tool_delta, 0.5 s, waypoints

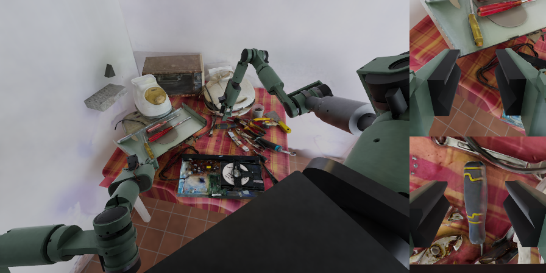R 97 703 783, -23 97 -3, -14 0 99, 45. L -204 540 361, -16 64 76, 95 -11 29, 29. Base. Head -32 48. Camera 804, 0 75 67, 100 0 0

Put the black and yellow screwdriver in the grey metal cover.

R482498568502500498502 L500500500499500500502 B500500500 E501500
